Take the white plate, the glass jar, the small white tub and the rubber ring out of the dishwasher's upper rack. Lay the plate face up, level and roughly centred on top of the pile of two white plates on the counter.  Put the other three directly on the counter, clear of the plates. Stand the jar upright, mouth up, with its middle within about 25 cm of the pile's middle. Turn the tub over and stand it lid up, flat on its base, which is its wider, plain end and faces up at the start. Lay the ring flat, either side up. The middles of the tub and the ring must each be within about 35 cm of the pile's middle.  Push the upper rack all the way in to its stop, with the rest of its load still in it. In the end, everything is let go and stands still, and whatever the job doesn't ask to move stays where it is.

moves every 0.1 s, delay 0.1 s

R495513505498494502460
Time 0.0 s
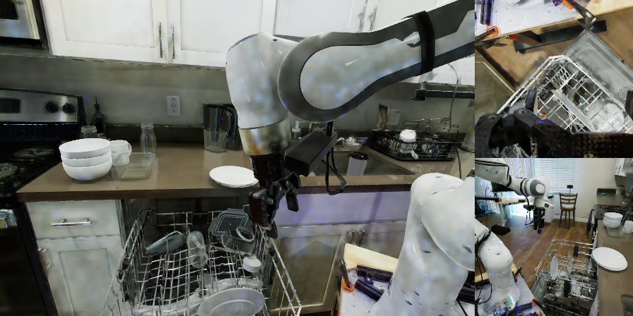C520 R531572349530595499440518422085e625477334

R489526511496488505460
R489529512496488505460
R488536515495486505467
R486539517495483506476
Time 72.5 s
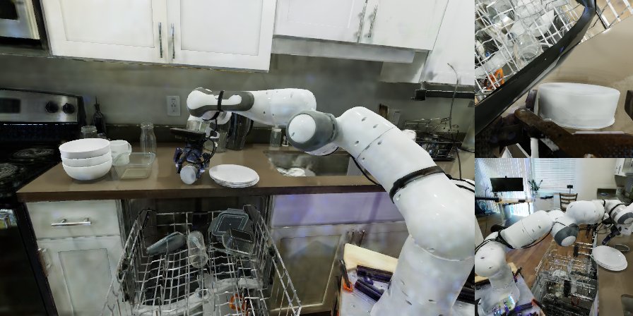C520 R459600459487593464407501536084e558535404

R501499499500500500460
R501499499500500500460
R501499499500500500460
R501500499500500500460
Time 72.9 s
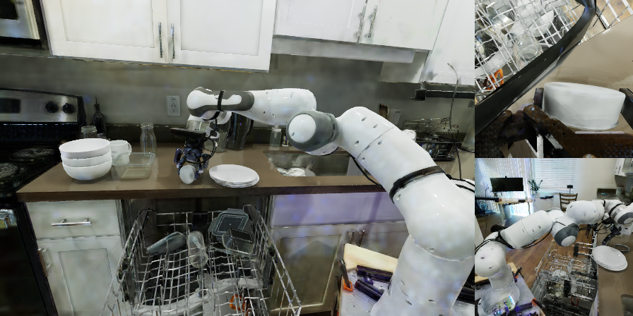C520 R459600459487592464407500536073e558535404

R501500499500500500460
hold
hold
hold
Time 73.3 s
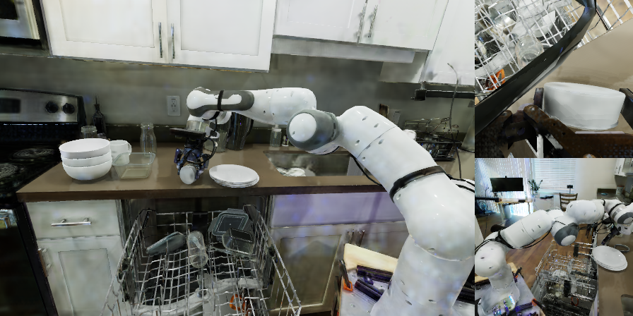C520 R459600458488593464407501536073e558534404

R499500502
R498494503509498500490
R497487503517496499490
R496486502523494497490
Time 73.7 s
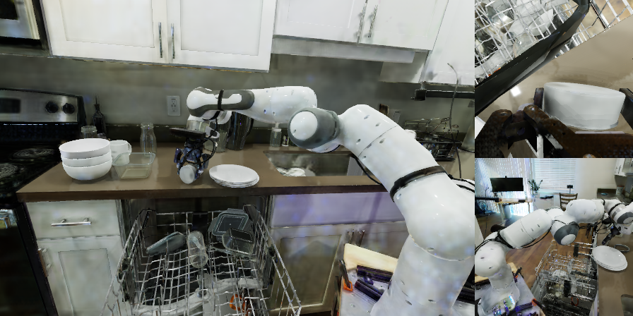C520 R458599459486594469407498536073e559530402

R498487500528492495490
R497492499529492494490
R496498499530492494490
R494501500530493495490
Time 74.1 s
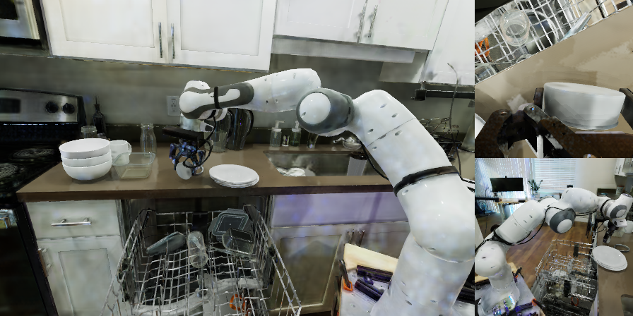C520 R455596460490599494404492528073e560518396

R492502501530493495490
R490501501529493495490
R488499500529493496490
R485497500529492497490
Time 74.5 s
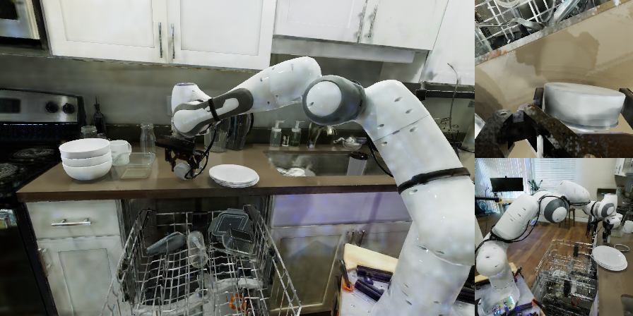C520 R453598462494598521403490520073e559511388

R483496499529492497490
R481496498529492497490
R479496497529492497490
R477495496529491497490
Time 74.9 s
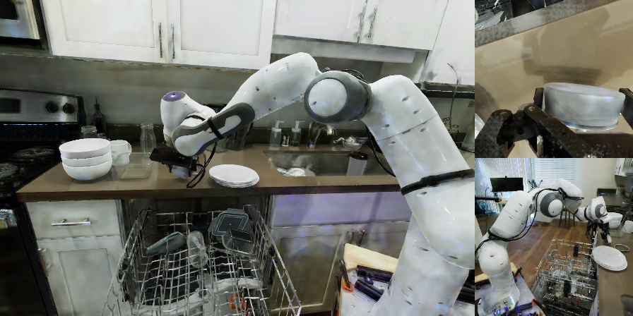C520 R451598464496588547401489511073e556508381

R475495495529491498490
R474495495529491498490
R472495495530491498490
R469496495530490498490
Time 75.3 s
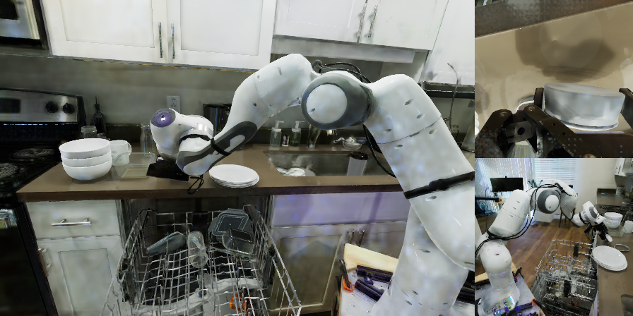C520 R449597465496572569400491503073e552509374

R465497494530489498490
R462499494529489498490
R460500493530489498490
R460503493528489498490
